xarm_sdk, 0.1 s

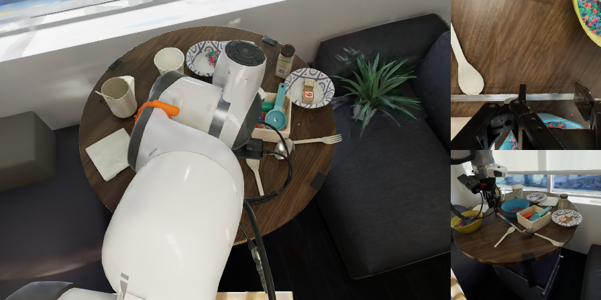R 433 -85 110, -2 16 -99, 5 99 16, 56. Camera 51 -113 861, 45 1 -89, 1 -100 0
arm.set_servo_cartesian([432.5, -85.4, 109.6, 170.7, -1.4, 177.3])
arm.set_gripper_position(538)

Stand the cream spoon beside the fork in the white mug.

arm.set_servo_cartesian([409.3, -121.3, 105.6, 172.0, 3.6, 180.1])
arm.set_gripper_position(539)
